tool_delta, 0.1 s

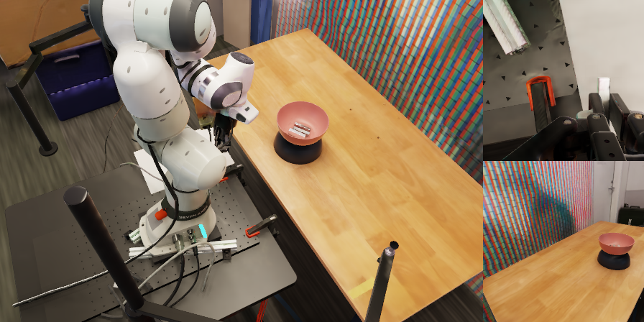R -74 1023 854, -23 96 -14, -25 8 97, 9. Camera 1079, 0 79 62, 100 0 0

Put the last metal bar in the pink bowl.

R499499499500500500492
